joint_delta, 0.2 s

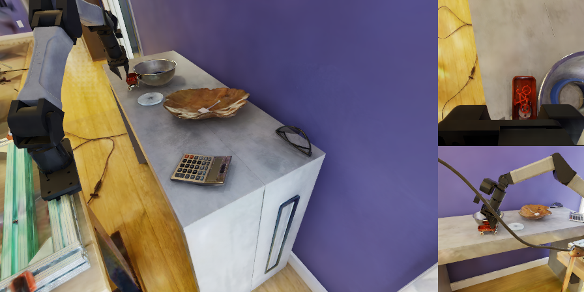R joints 60 148 128 -43 -4 -15, 287 491 61, 17 43 -89, 96 -27 5, 26. Camera 118 -530 433, 41 65 -64, 83 -56 -4

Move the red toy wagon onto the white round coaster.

R502510503530506505501
